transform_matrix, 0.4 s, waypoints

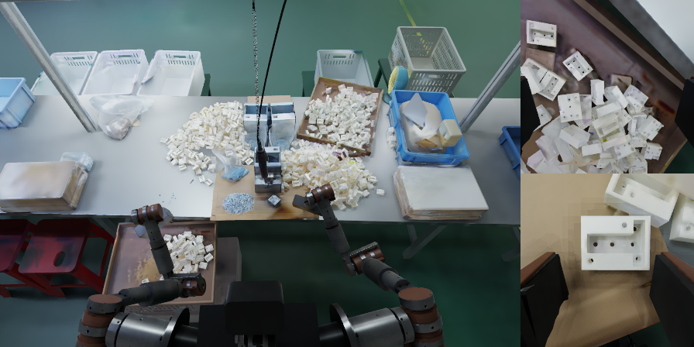R 550 -233 23, 33 -14 -94, -39 -92 0, 46. L 472 435 41, 31 -2 -95, 58 -79 20, 72. Camera -118 -21 1311, 56 1 -83, -1 -100 -2
right matrix: 0.861 -0.390 0.327 0.550 -0.366 -0.921 -0.135 -0.233 0.354 -0.003 -0.935 0.023; gripper: 0.046
left matrix: 0.754 0.580 0.309 0.472 0.614 -0.789 -0.016 0.435 0.234 0.201 -0.951 0.041; gripper: 0.072

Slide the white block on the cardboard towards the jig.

right matrix: 0.861 -0.388 0.329 0.549 -0.365 -0.922 -0.132 -0.233 0.354 -0.006 -0.935 0.020; gripper: 0.030
left matrix: 0.754 0.580 0.308 0.471 0.613 -0.790 -0.016 0.434 0.234 0.201 -0.951 0.039
